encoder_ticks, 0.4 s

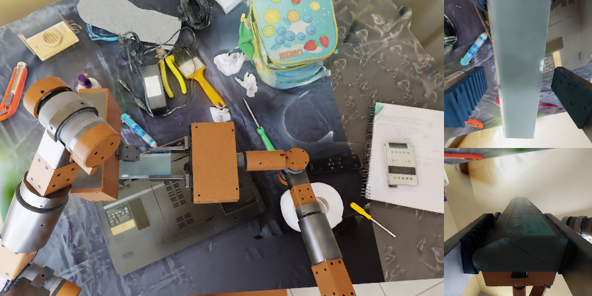R joints 129 -107 -81 -37 72 82 76, 487 126 177, 0 100 0, -100 0 1, 45. L joints -128 -100 123 -98 -18 134 45, 485 197 197, 0 0 -100, -100 0 0, 65. Camera 336 48 800, 28 -8 -96, -5 -100 7
3517,830,1127,1632,2872,2979,2916,45,590,911,3453,936,1838,3567,2555,65

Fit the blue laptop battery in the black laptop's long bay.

3517,830,1127,1632,2872,2979,2916,25,602,915,3458,939,1843,3551,2558,63
